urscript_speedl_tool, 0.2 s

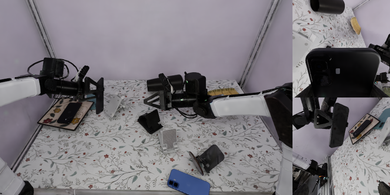R 7 460 510, -98 17 11, 21 72 66, 93. L -209 452 569, 84 43 32, 53 -75 -39, 72. Camera 668, -1 65 76, 100 1 0

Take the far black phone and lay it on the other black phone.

speedl(in_tool([0.002, 0.024, -0.019, -0.43, 0.01, -0.24]), a=5) # right
rq_move(1) # right
speedl(in_tool([0.024, -0.115, -0.054, 0.43, -0.27, -0.01]), a=5) # left
rq_move(173) # left
